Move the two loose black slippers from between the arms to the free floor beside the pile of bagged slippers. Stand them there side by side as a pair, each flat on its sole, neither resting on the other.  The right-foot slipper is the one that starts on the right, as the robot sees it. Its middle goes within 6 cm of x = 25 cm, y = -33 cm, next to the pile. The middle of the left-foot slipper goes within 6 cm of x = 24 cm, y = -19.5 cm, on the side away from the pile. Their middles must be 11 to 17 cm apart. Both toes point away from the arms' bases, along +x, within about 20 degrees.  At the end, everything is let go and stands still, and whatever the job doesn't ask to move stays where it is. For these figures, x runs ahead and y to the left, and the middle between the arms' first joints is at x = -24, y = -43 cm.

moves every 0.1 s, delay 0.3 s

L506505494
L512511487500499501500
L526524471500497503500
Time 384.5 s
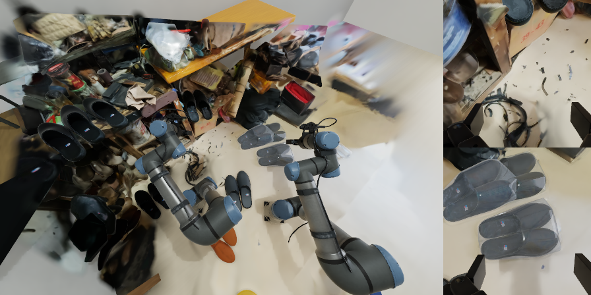C562 R603704364503588547600501492088 L425701387505587549599501488087

L535533460499495505500
L544541450499494505500
L545541449499494505500
L545542449500495505500
L545542449500495506500
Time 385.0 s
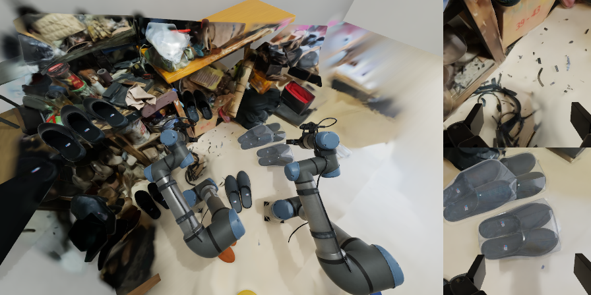C562 R603704364503588547600501492088 L435710376500588548600504492087

L545542449499495506500
L546542448499494505500
L546542449499494505500
L546543449500494505500
L546543449499495506500
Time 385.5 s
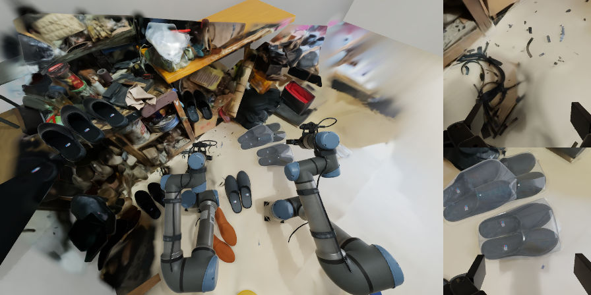C562 R603704364503588547600501492088 L455729353489588546599513500087

L545543449499495505500
L545543449499495505500
L545543449500494505500
L545543448499494506500
L545543449499494506500
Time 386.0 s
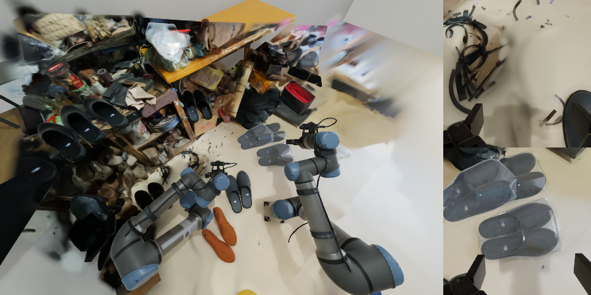C562 R603704364503588547600501492088 L476748330478587544597521509087

L543540452499495505500
L540537455500495504500
L529526468500497503500
L520518478500498502500
L509508491
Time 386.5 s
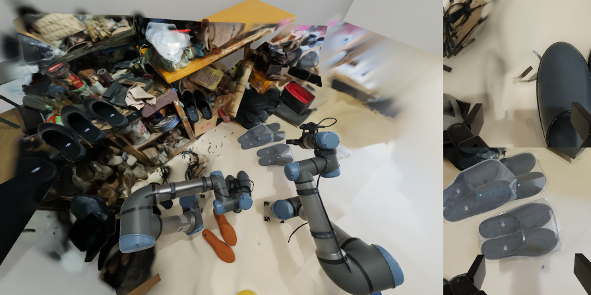C562 R603704364503588547600501492088 L494766309467585541594528516087

L504503496
L501500500
hold
hold
hold
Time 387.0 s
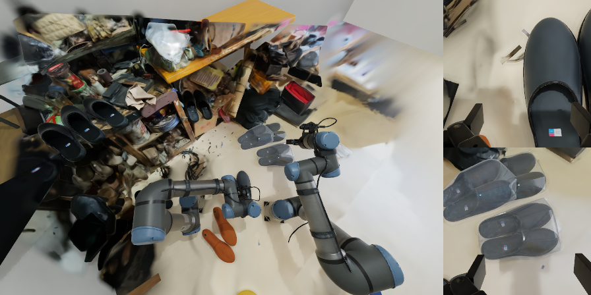C562 R603704364503588547600501492088 L502774300464584540593531519087

L499508499500499500460
L497517499500499500460
L491536499500498500460
L488548499500498500476
L486550501500499500493
L487542502
L489528503499500501460
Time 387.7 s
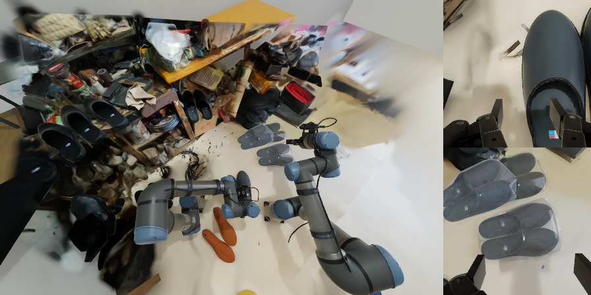C562 R603704364503588547600501492088 L501781300463584539593531520048

L492520502500500501460
L496509501500500500460
L498504500500500500476
L499499500500500500493
hold
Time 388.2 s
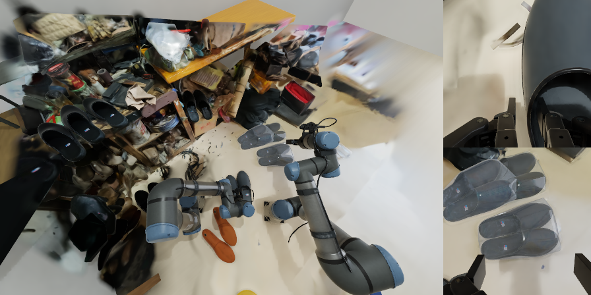C562 R603704364503588547600501492088 L496796300463584539593531521015

L500487500
L500476500
L501452500
L500439500
L501444500
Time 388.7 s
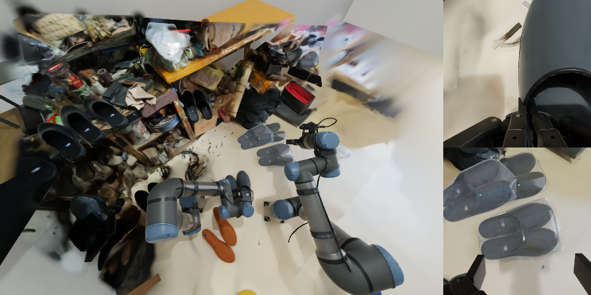C562 R603704364503588547600501492088 L496796300463584539593531521004

L500461500
L500484500
L500492500
hold
hold
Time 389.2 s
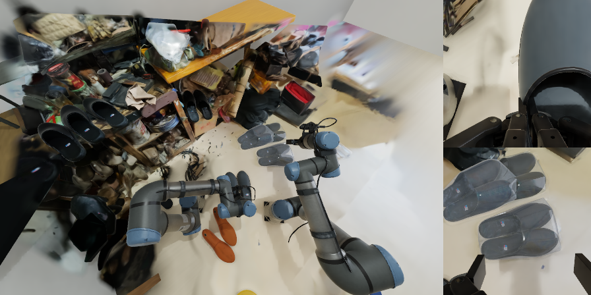C562 R603704364503588547600501492088 L496775300463584539593531521004

L496500509
L493500518500501501496
L483500541500503501496
L477499556500504501496
L470499570500504501496
L470499572500504501496
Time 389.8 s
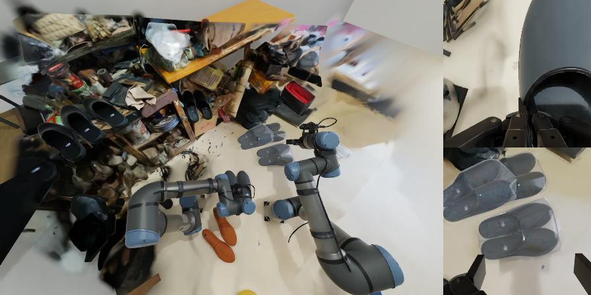C562 R603704364503588547600501492088 L494773304463584539593532520004

L468500573500505501496
L468500573500505501496
L468500572500505502496
L468500572500505502496
L468500572500505502496
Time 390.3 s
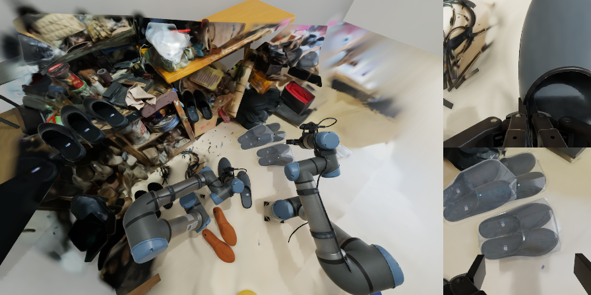C562 R603704364503588547600501492088 L482773335465584541594533513004

L469500573500505501496
L469500573500505501496
L469501572500505501496
L469504572500505502496
L469508572500505502496
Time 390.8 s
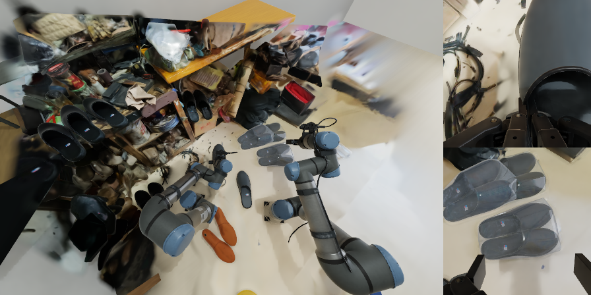C562 R603704364503588547600501492088 L468773368466583545594535506003

L474526561500504501496
L478542550500503501496
L488552527
L493549514
L499535503
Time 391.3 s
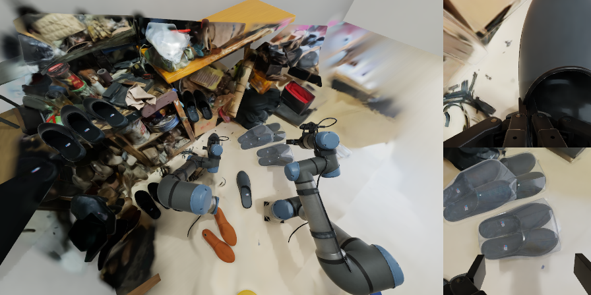C562 R603704364503588547600501492088 L455778398468582547593537499003

L499525501
L499511500500501500536
L499506500500501500536
L499501500500500500535
L500501500499500500522
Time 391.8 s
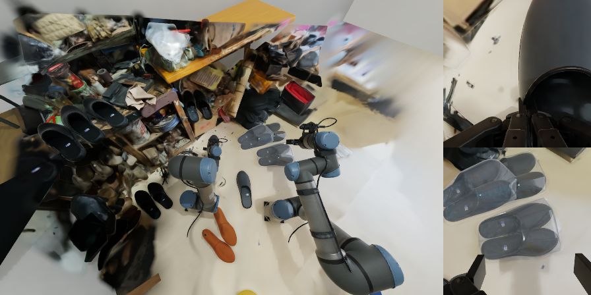C562 R603704364503588547600501492088 L452795404468582547593537498004

L500501500499500500508
hold
hold
L503491498
L506482496
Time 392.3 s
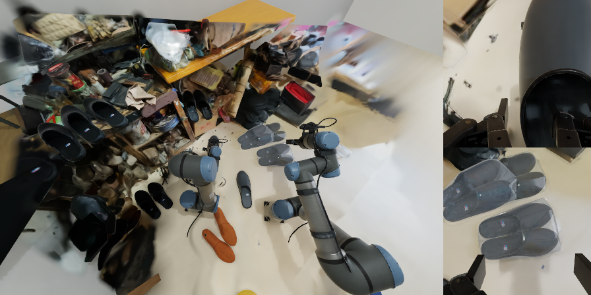C562 R603704364503588547600501492088 L452796404468582547593537497040

L514461492500500499540
L519448489500500499540
L530450476500499496540
L538465465499499494531
L547484451498499491518
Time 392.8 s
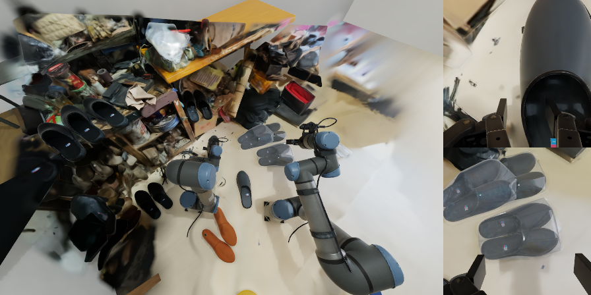C562 R603704364503588547600501492088 L454791403468582547593537497042

L551493445498499489505
L554499440498499488500
L554499439498499487500
L554499439497499487500
L554499439497498487500
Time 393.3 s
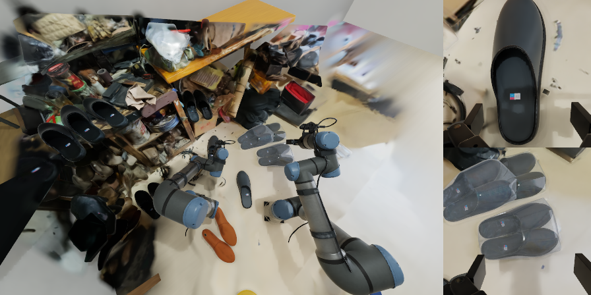C562 R603704364503588547600501492088 L474776384478587545597526499087

L554499439497498488500
L554498440498499488500
L554498440498499488500
L554498440498499487500
L554499439497498487500
